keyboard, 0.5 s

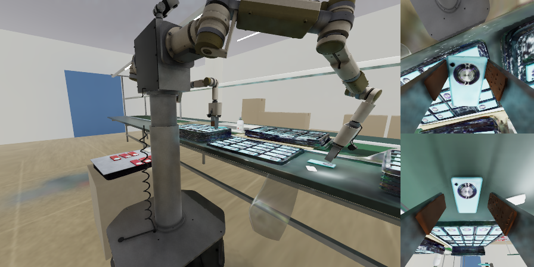R 626 242 705, -21 94 27, -78 0 -63, 67. L 101 147 1083, -1 100 -1, -33 1 95, 55. Camera 283, 0 18 98, 100 0 0

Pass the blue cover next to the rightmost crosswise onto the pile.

R> x1 L> d10 r6 s28 i1 e9 x11
